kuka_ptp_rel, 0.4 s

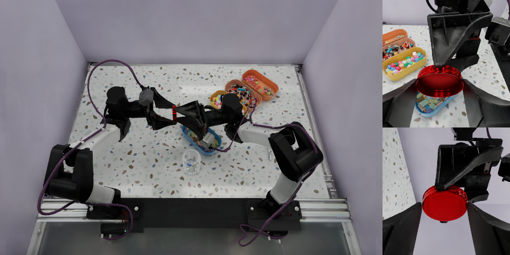R joints 33 99 50 48 -69 -91, 283 56 240, -22 98 -1, 0 1 100, 64. L joints -12 83 43 38 75 2, 290 75 245, 5 -100 0, -100 -5 -1, 64. Camera -170 11 974, 48 0 -88, 0 -100 0

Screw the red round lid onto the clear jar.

R: PTP_REL {A1 0.05, A2 -0.34, A3 0.87, A4 -2.63, A5 0.07, A6 -1.20}
R: GRIP(23.2)
L: PTP_REL {A1 0.15, A2 0.00, A3 0.00, A4 -0.01, A5 -0.07, A6 -0.02}
L: GRIP(87.0)
